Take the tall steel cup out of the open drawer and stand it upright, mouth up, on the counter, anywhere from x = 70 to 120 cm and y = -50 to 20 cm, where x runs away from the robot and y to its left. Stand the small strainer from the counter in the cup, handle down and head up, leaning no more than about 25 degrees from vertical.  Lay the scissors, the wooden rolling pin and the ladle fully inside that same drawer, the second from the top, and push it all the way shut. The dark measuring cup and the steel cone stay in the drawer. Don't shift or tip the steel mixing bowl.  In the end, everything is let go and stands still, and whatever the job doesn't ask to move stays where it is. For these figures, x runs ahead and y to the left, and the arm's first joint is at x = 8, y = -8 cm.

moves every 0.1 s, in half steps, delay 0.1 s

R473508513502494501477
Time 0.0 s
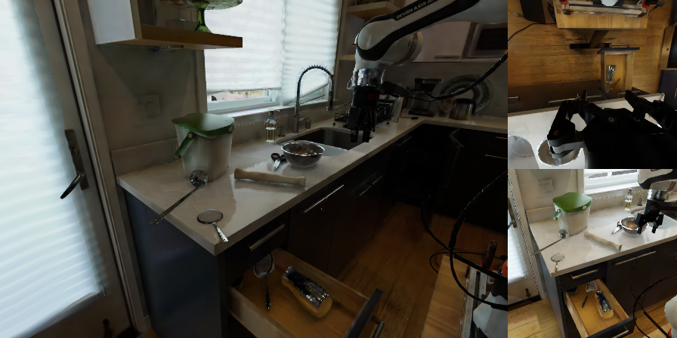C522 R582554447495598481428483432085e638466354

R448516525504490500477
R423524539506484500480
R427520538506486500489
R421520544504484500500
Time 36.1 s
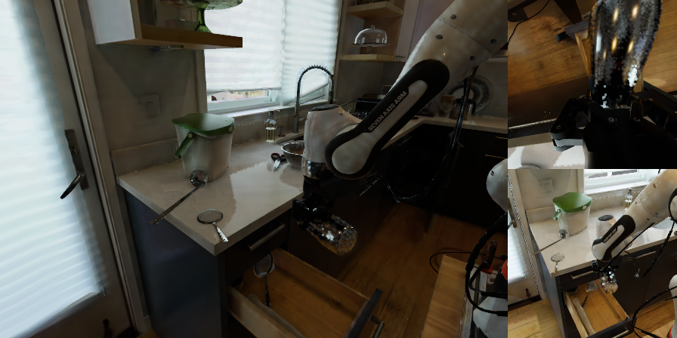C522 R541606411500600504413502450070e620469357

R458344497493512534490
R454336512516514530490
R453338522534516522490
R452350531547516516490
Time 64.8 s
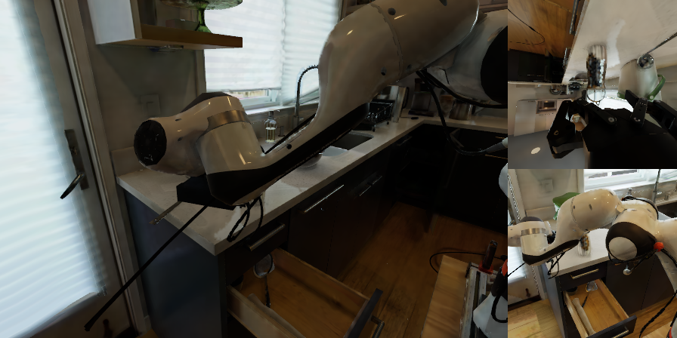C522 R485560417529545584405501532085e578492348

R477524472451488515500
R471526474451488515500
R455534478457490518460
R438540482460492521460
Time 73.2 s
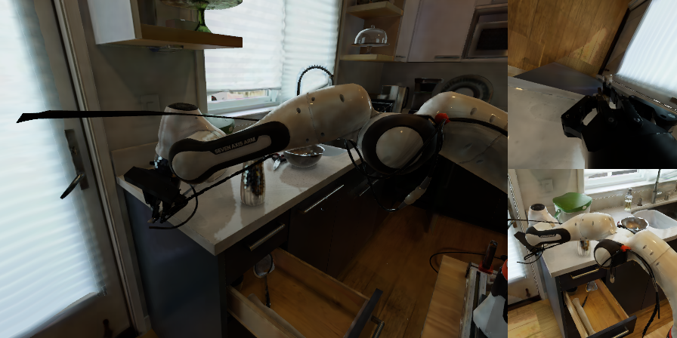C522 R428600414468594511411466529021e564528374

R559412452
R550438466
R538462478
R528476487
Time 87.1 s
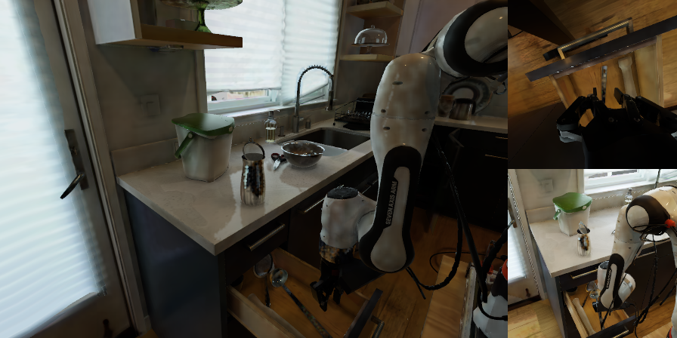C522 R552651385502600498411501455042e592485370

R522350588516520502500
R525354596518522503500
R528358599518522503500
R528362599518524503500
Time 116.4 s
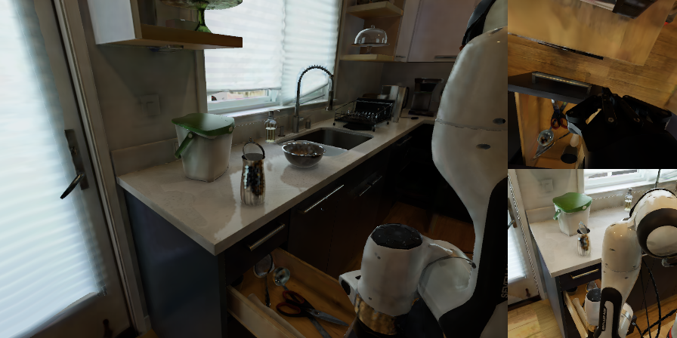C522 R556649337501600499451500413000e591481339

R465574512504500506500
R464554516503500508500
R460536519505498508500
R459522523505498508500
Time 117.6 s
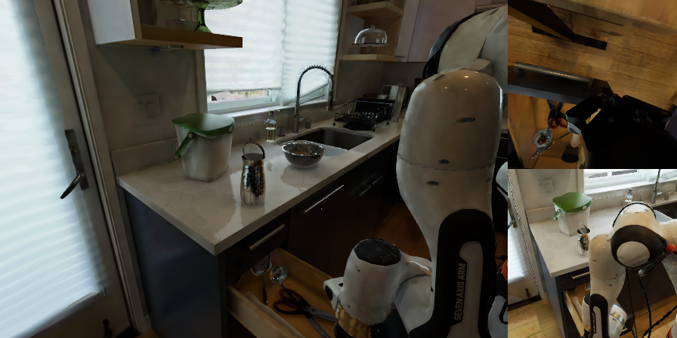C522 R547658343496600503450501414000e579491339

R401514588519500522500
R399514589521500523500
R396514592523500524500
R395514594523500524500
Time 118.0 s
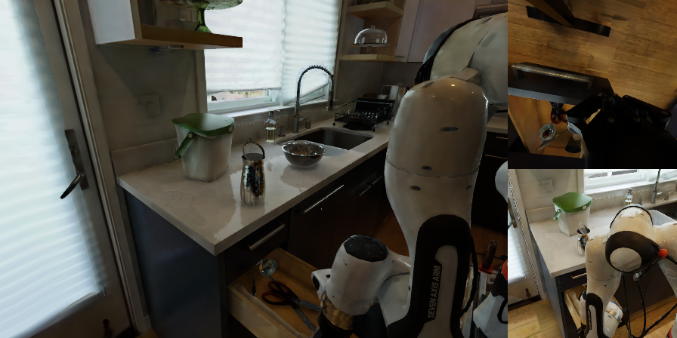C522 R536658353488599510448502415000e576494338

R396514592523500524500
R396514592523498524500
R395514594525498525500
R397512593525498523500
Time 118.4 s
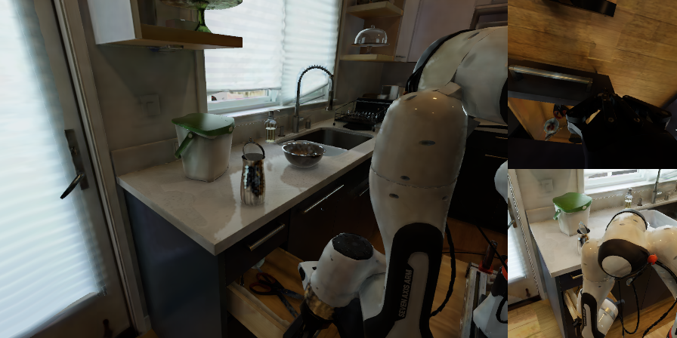C522 R526659363481597516446503416000e573499338

R395512594525498523500
R395512594525498523500
R396510592525498523500
R396510592527498525500
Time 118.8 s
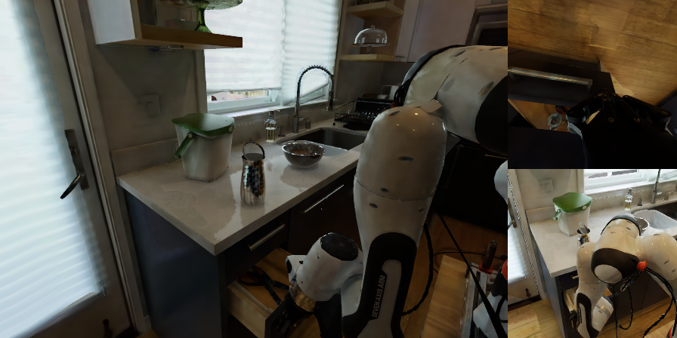C522 R515660373474594523445505417000e569505337

R395508594527498525500
R398508591527498523500
R397508593525498523500
R396506591525498523500
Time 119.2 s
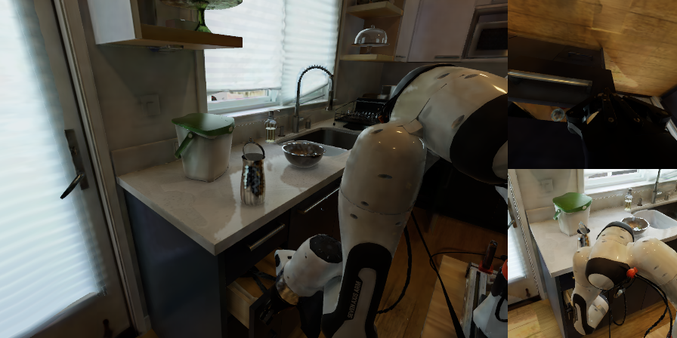C522 R505660383467589530443506418000e565512338

R406504582524496520500
R415504574519496516500
R423504567516496513500
R439502553513496510500
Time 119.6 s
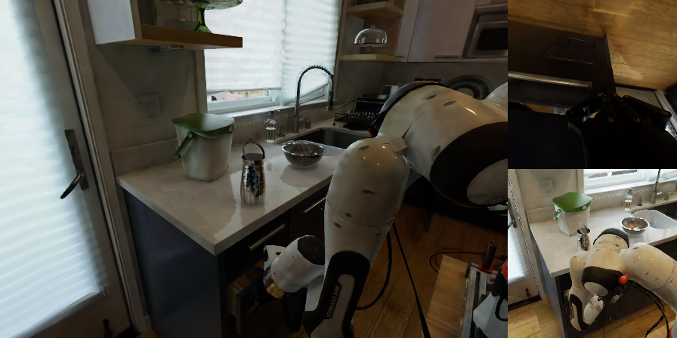C522 R495661392462585536442508419000e562519338

R443502549510496506500
R448502544509494504500
R453502538509494504500
R456502536509494504500
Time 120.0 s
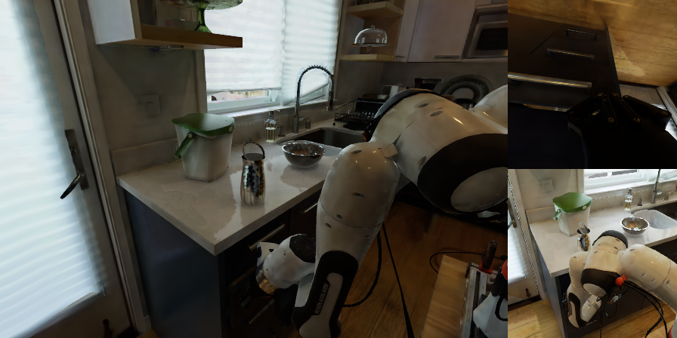C522 R490661397460584537441508420000e561522340

R459502533507494503500
R460502532507494503500
R462502532508494501500
R462502532508494501500
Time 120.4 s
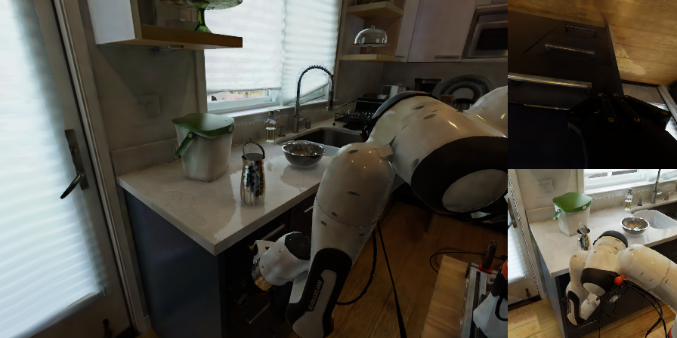C522 R488661399460584537441507420000e560523341

R462502532508494501500
R466502527508494501500
R469502524508494501500
R473502520507492503500
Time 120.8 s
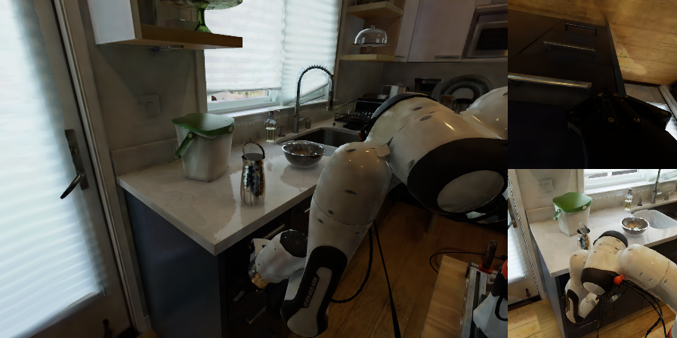C522 R486661401460584537441508420000e560523342

R476502518507492503500
R476502517507492503500
R476502517507494503500
R479502515507494503500
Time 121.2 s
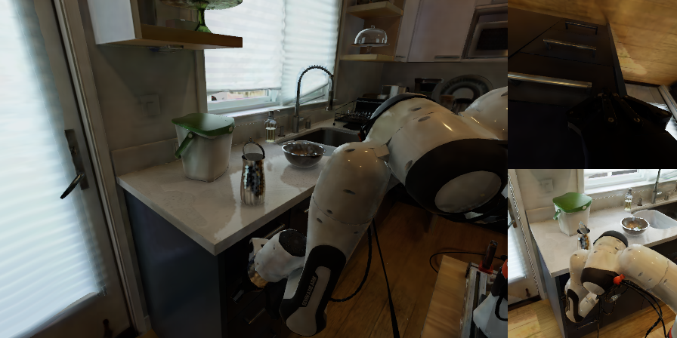C522 R485661401460584537441508419000e560524343

R480500514507496503500
R480496514507498505500
R482492514505498504500
R482490514505500504500
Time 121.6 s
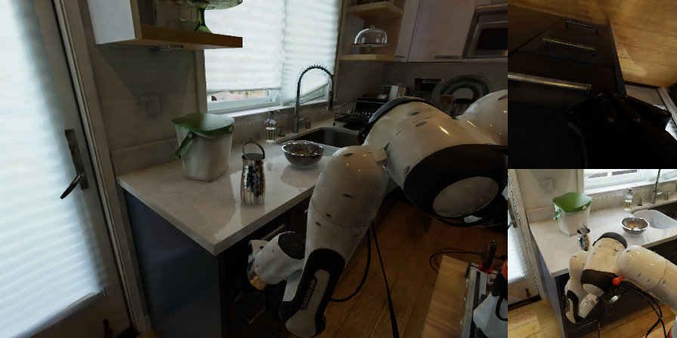C522 R485663401460584537443509418000e560525342

R481488516505500504500
R482488514505500504500
R504486495505500504500
R525484473505500504500
R535484464504500506500
R559474448505500504540
R574468441502502501540
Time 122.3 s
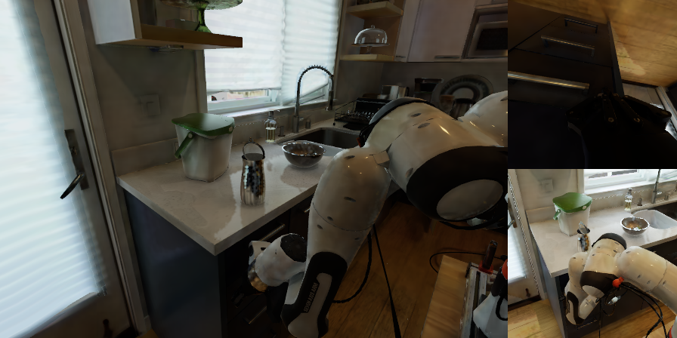C522 R485662399458582538444510418001e560525341

R580460439500504500540
R567460453498506499540
R576442448498506499540
R588428440498506499540
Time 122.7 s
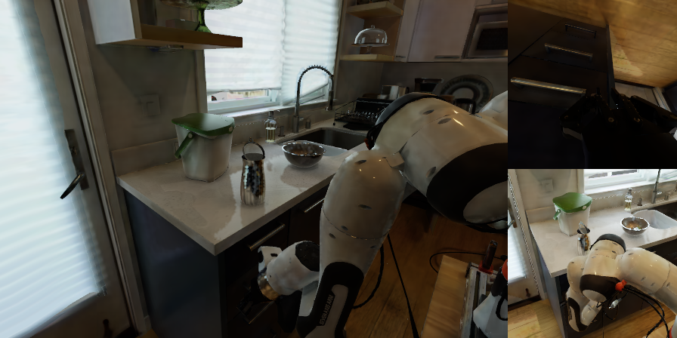C522 R490660393457582539445510417032e561522335

R580436448498506499540
R568452458498506499540
R552466475498506499532
R543476489498506499523
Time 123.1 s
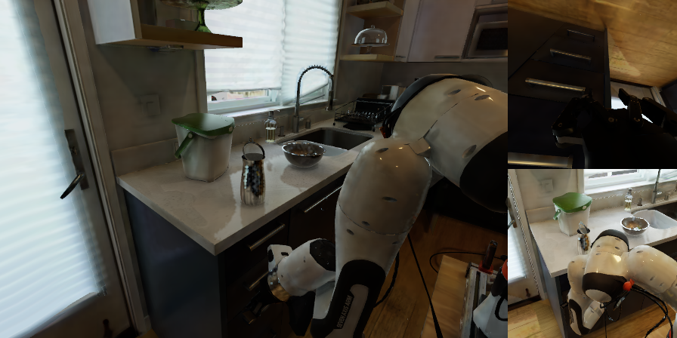C522 R496654387457582539445510417065e564516331

R536482495498506499515
R533484493498506499507
R530486490
R523490490
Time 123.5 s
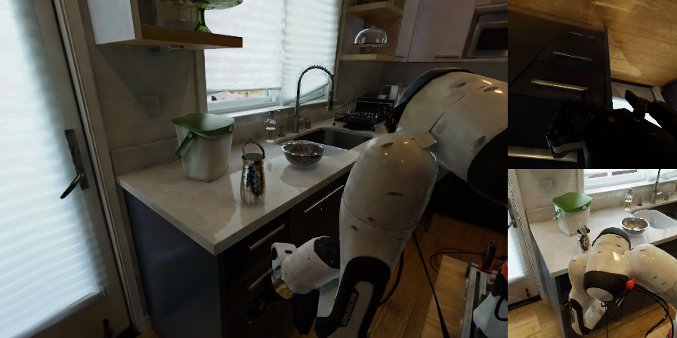C522 R499652387458582539444510418085e566513330

R514494492
R507498498
hold
R499504504
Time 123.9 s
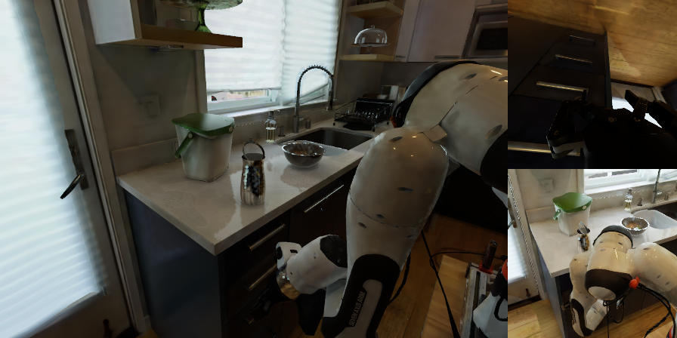C522 R501651385459582539443510419085e567511330

R497504503
R495504502
R496504500
R496504500
R496504500
R496504500
R496504500
R496504500
R496504500
R496504500
R497506501
R497506501
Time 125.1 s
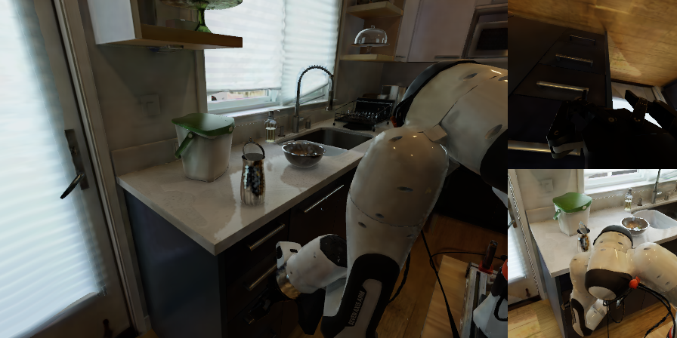C522 R501651386458582539443510419085e567511330

R499504502
hold
hold
hold
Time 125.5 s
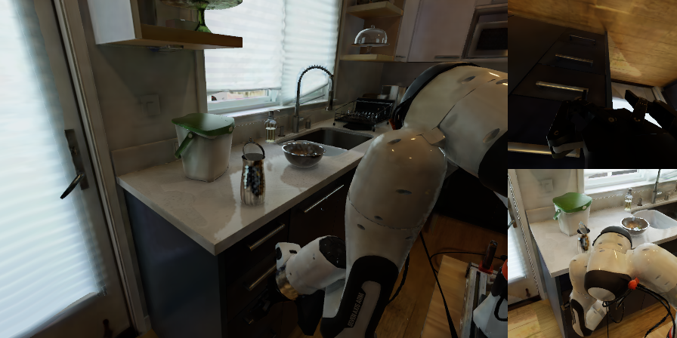C522 R501651386458582539443510418085e567512329

hold
hold
hold
hold
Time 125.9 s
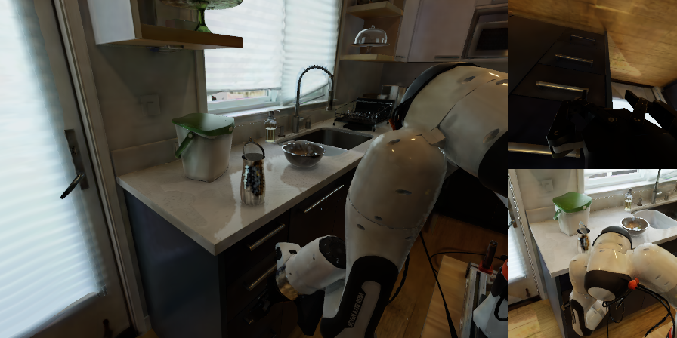C522 R501651386458582539443510418085e566512329

hold
hold
hold
hold
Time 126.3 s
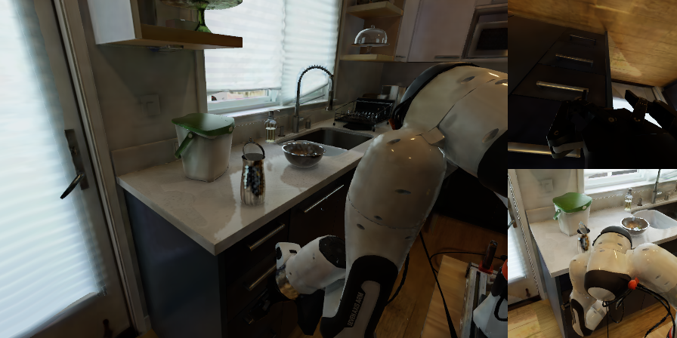C522 R501651386459582539443510419085e566512330

hold
hold
hold
hold
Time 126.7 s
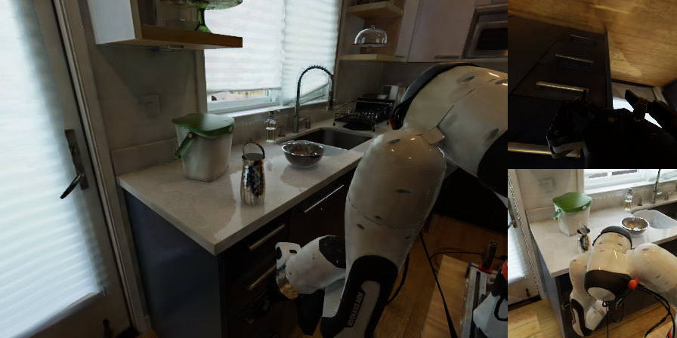C522 R501651386458582539443510419085e566512330

done
